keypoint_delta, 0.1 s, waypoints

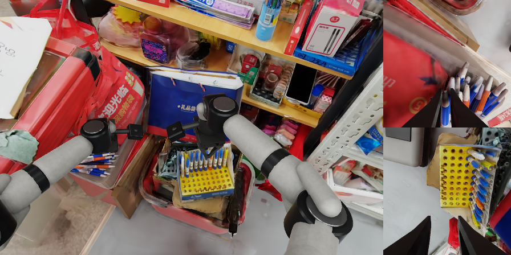R 58 821 382, -2 96 -28, -19 28 94, 29. L -236 913 432, -6 100 4, 16 5 -99, 9. Camera 970, 2 87 49, 100 -2 0

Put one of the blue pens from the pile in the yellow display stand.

R500500500499501504501499496 L499500500499500508501500492
